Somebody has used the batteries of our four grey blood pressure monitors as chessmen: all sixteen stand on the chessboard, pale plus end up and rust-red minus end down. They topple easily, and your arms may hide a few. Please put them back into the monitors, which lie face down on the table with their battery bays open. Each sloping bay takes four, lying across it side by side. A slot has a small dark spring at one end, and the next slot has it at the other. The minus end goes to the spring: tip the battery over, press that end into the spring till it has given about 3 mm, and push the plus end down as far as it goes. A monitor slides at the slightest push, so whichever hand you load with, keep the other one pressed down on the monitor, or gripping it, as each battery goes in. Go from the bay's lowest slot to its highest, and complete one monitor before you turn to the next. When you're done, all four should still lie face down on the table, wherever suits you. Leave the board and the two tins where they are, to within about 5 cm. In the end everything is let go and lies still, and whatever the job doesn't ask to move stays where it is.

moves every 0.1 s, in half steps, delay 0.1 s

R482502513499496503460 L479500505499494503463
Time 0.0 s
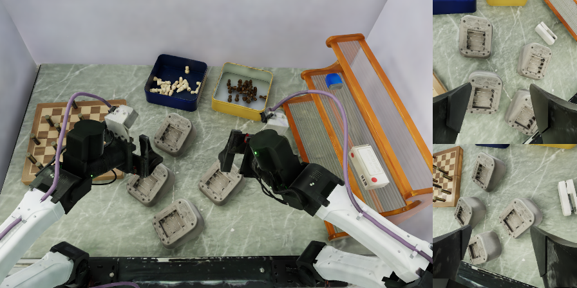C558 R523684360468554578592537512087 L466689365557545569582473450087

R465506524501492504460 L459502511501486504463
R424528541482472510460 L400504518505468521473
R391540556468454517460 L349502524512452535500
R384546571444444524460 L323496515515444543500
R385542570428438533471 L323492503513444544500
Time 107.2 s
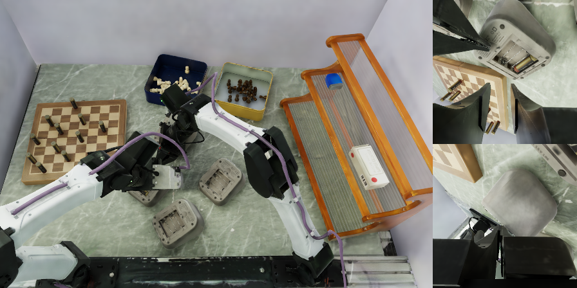C558 R467722371442579482581557490000 L456716363521586547516544412029

R670728514509504397500 L507444585540422409500
R670728514509504397500 L507440588542426406500
R670730514509504397500 L504434590543432400500
R670728514509504397500 L505428589548438397500
R670728514509504397500 L502416591551444392500
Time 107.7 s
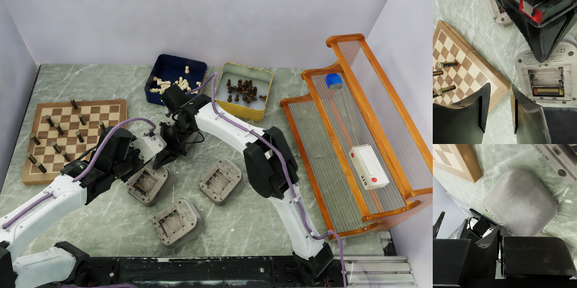C558 R467722371442579482581557490000 L451713373525567570568540438029

R670728514509504397500 L499404590556450391500
R670728514509504397500 L472434583547452409500
R670728514509504397500 L448468570537456431500
R669728512510504398500 L425480581526458453500
R670728514510504398500 L412482597518462470500
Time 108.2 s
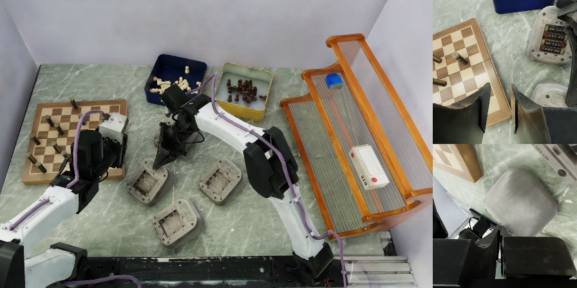C558 R467722371442579482581557490000 L441713385518542589597509476029

R670728514509504397500 L414454611524466481500
R670734514509504397500 L419422622534472486500
R669734512509504397500 L447422610536482489500
R670730514509504397500 L465450590530490494500
R670730514509504397500 L490478560520498494500
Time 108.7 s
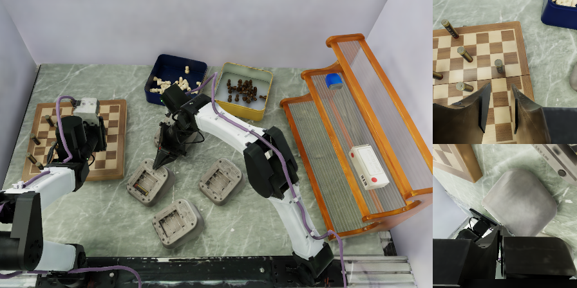C558 R467722371442579482581557490000 L422717400499541591600502500029

R670732514509504397500 L502488542514500495500
R670728514509504397500 L506468537518502495500
R670730514509504397500 L506450537522502497500
R670730514509504397500 L508444536524502496500
R670728514509504397500 L507446534522502497500
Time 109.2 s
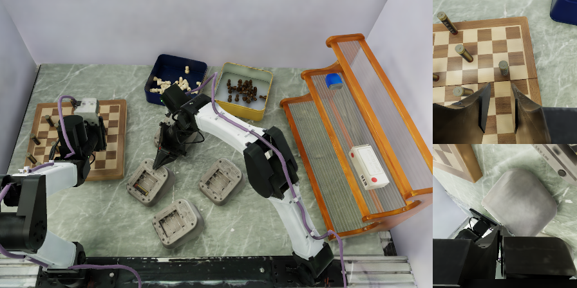C558 R467722371442579482581557490000 L421722401499544590600502501029

R670728514509504397500 L507448534522502497500
R669728512510504398500 L508448533521502495500
R670728514509504397500 L507452532519502496500
R670728514509504397500 L506464523515502497500
R669734512509504397500 L505480511509502499500
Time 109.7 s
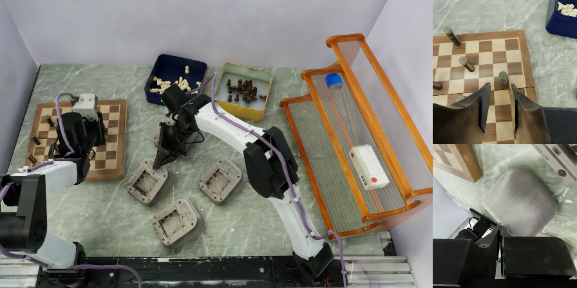C558 R467722371442579482581557490000 L422717405499537593600501501029

R669728512509504397500 L504496502
R670728514509504397500
R670730514509504397500 L502506496
R669730512509504397500 L502506496
R670728514509504397500 L502506496
R670730514509504397500 L501506497
R670730514509504397500 L499506496
R670728514509504397500 L501506497
R670728514509504397500 L501506497
R670728514510504398500 L501506497
R669728512510504398500 L498506497
R670728514509504397500 L498506497
R669734512509504397500 L498506497
R669734512509504397500 L501506497
R670730514509504397500 L501506497
R670732514509504397500 L501506497
R670732514509504397500 L501510504
R669730512509504397500 L504516509502502499500
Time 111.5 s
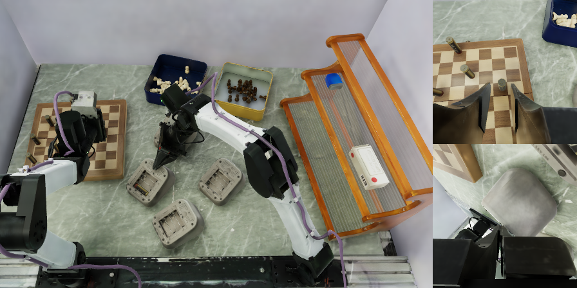C558 R467722371442579482581557490000 L422715406500535594600500500029

R669730512509504397500 L503524515
R670730514509504397500 L500524522
R670730514509504397500 L502512520507502500500
R670728514509504397500 L503504518509502499500
R670728514510504398500 L503488515509502499500
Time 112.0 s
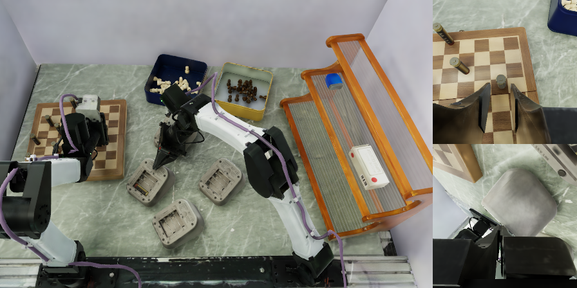C558 R467722371442579482581557490000 L422724407500540592600500500029

R670728514509504397500 L504480512512502499500
R669730512509504397500 L504478512512502499500
R669732512509504397500 L502478511512502499500
R670728514509504397500 L502480511509502499500
R670728514509504397500 L503482508509502499500
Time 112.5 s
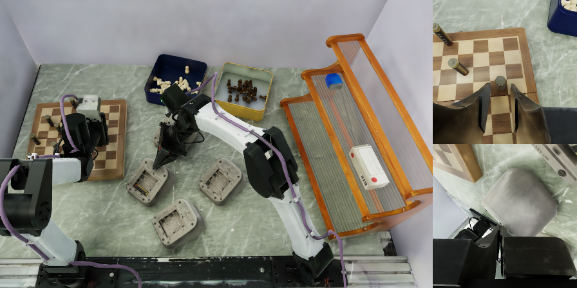C558 R467722371442579482581557490000 L422724407501538592600500499029

R669732512509504397500 L503486508507502500500
R670728514509504397500 L502488506
R670728514509504397500 L501492504
R669730512509504397500
R670728514509504397500
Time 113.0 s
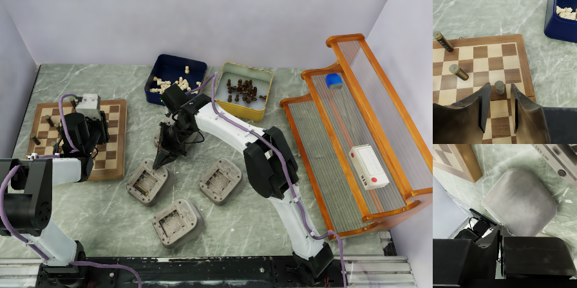C558 R467722371442579482581557490000 L423722409502535594600499498029

R670728514510504398500
R669728512509504397500
R669730512509504397500 L499502498498500501471
R669734512509504397500 L499502498498500501471
R670730514509504397500 L499502498498498501481
R670730514509504397500 L499502498500498500487
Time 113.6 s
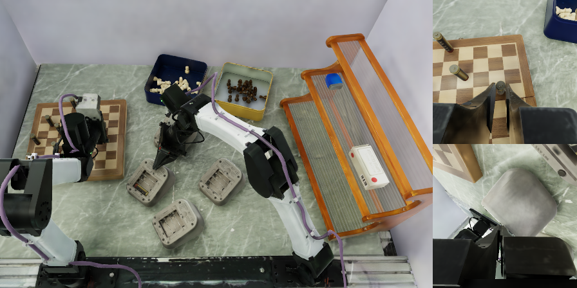C558 R467722371442579482581557490000 L423722409502535594600499498014

R669730512509504397500 L499502498500498500487
R670730514509504397500 L496502498500498500487
R670728514509504397500 L499502488491498497490
R669730512509504397500 L501502480482498495490
R670730514509504397500 L508476458458486471490
R670728514509504397500 L517450440436476447490
R669730512509504397500 L543438414427466426490
R670728514509504397500 L566446389422460415490
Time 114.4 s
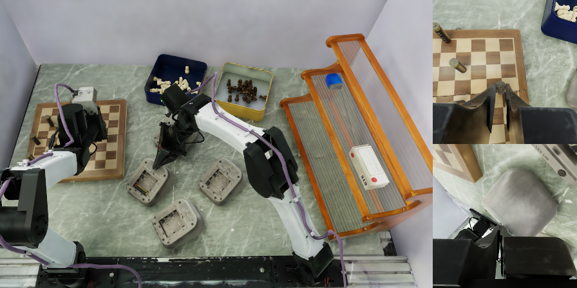C558 R467722371442579482581557490000 L424715407502547588599488504014

R670728514510504398500 L580498362413456417490
R670728514509504397500 L584534350405454422490
R669728512509504397500 L582540351406450431490
R669732512509504397500 L573526355409442439490
R670730514509504397500 L564512364417440450490
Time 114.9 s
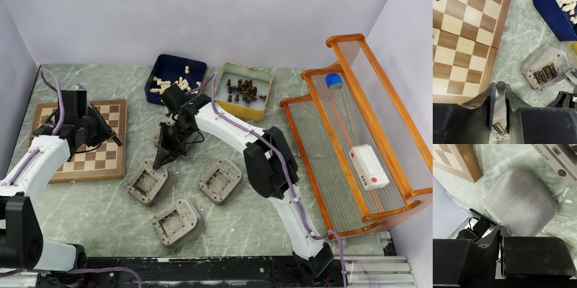C558 R467722371442579482581557490000 L436711389510577563581457540014

R670730514509504397500 L558504370422440461490
R670732514509504397500 L559502384439454472490
R669728512509504397500 L559500399453468481490
R669728512509504397500 L551512416470484489490
R670728514509504397500 L545522428483494493490
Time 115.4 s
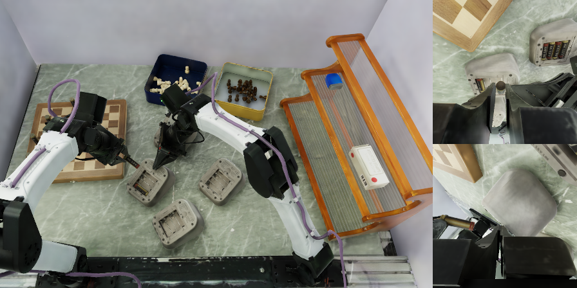C558 R467722371442579482581557490000 L449712371514593535558464573014

R670730514509504397500 L525544441485498496490
R669728512509504397500 L512564450481498501490
R670728514509504397500 L504556468484498501490
R670728514509504397500 L503544476485498503490
R669728512509504397500 L502532479488498501490
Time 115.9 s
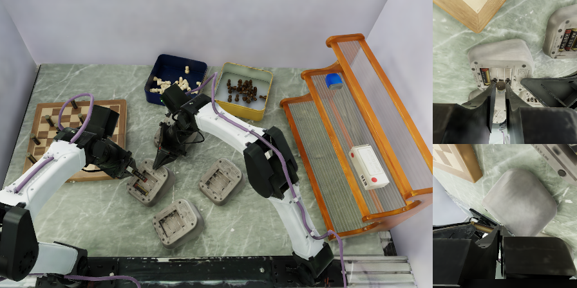C558 R467722371442579482581557490000 L452718365515594530558467575014

R670728514510504398500 L501524480489498502490
R670728514509504397500 L499520481491500501490
R669730512509504397500 L499518481491500501490
R669734512509504397500 L498518480489500502490
R670728514509504397500 L499518477489500502490
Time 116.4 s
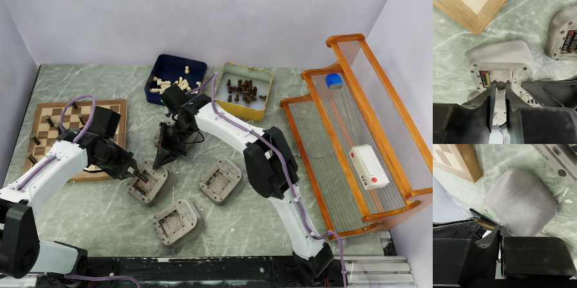C558 R467722371442579482581557490000 L452720365515594529557468575014

R670730514509504397500 L498516480489500502490
R669732512509504397500 L499512481491500501490
R670730514509504397500 L498506487493500500490
R669728512509504397500 L498504489
R670730514509504397500 L499502491
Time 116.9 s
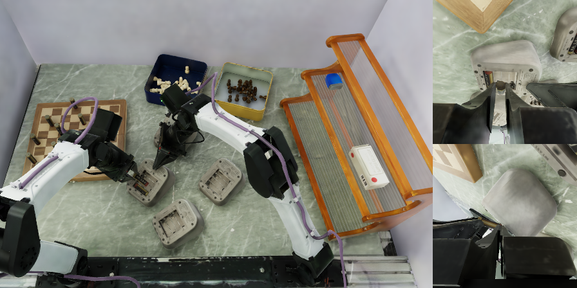C558 R467722371442579482581557490000 L452722363514595526558470576014

R669728512509504397500 L498502494
R669728512509504397500
R669728512509504397500
R670728514509504397500
R670728514509504397500
